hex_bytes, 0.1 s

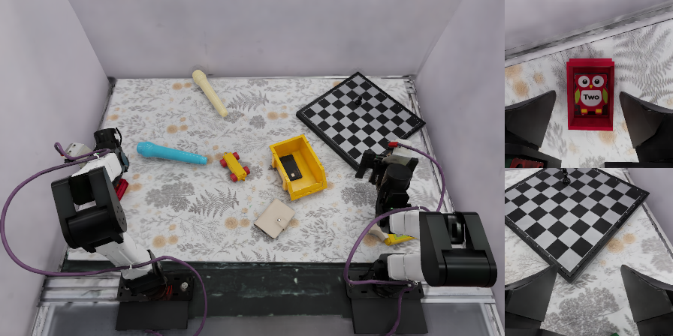R 372 868 514, 20 27 94, 98 -1 -21, 91. L -463 909 468, -68 72 15, 26 4 97, 92. Camera 950, -1 87 50, 100 1 0

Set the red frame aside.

80080080080080080001E8097F280C8177FD7F8000
